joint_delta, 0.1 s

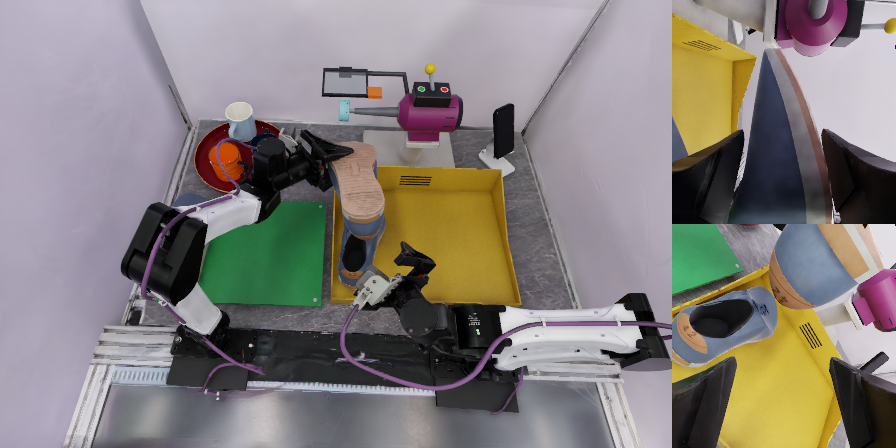R joints 90 49 34 -8 59 -27, 148 -78 228, 85 49 -21, 47 -50 72, 83. L joints -22 93 52 31 27 -86, 391 32 241, 65 -75 -14, 10 -10 99, 69. Camera -165 19 903, 50 2 -86, 7 -100 2

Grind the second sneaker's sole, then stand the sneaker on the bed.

R469464448633467567500 L492479504475456534463
